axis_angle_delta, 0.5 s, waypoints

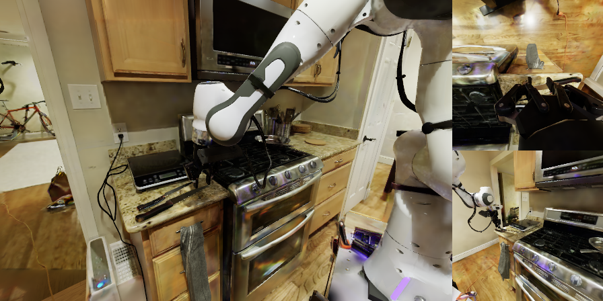R 574 115 125, 17 -5 -98, 34 94 2, 41. Camera 151 541 450, 56 -76 -32, -80 -60 1

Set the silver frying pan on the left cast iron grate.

position: 11.8 -17.0 0.9; rotation: 0.22 -0.32 -0.92 41.7; gripper: 4.0
